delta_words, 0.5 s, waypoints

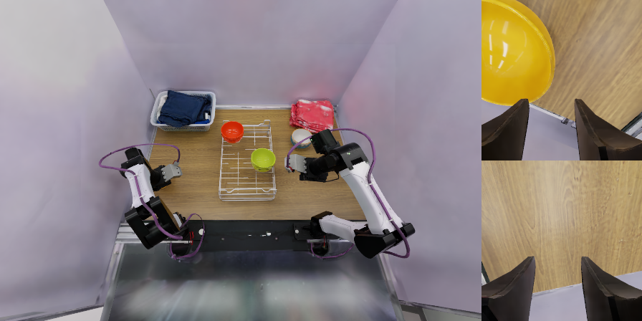R 291 721 348, -21 95 22, 3 -22 98, 36. L -373 850 351, 12 97 23, 42 16 -89, 36. Camera 952, 1 87 49, 100 -1 0

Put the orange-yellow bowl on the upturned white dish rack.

R left 1 down 1 near 2 tipnear 1 ccw 1 close 1 L right 5 down 52 away 13 tipnear 1 open 1
